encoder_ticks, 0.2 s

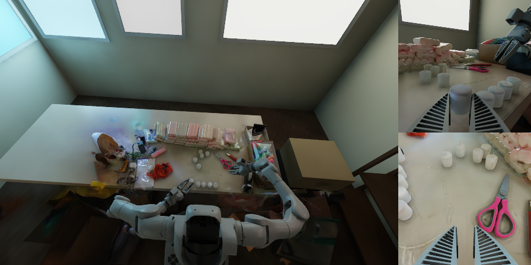R joints -25 -70 -37 -99 29 -28 54, 516 -232 71, 23 55 -80, 92 -38 0, 29. L joints 11 60 122 -91 -35 -59 33, 403 88 47, 75 -65 -14, -65 -76 2, 35. Camera -114 29 1327, 63 1 -78, 6 -100 3
1762,1248,1624,925,2378,1730,2667,29,2174,2734,3440,1016,1649,1381,2418,35

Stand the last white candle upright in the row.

1762,1248,1624,925,2378,1730,2667,30,2179,2729,3439,1035,1663,1376,2412,29
